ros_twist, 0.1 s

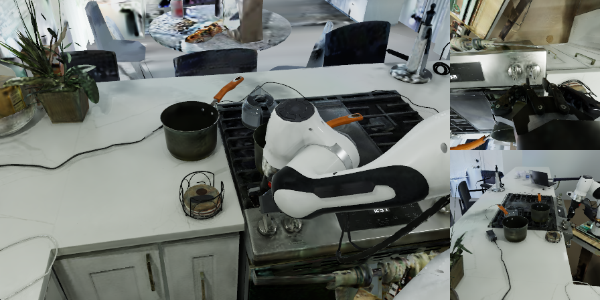R 386 -91 89, 16 -17 -97, 72 70 0, 39. Camera 79 488 762, 49 -62 -61, -78 -62 0

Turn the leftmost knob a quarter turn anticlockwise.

twist: {linear: {x: 0.002, y: 0.008, z: -0.027}, angular: {x: 0.02, y: -0.02, z: 0.02}}
gripper: {position: 0.039}
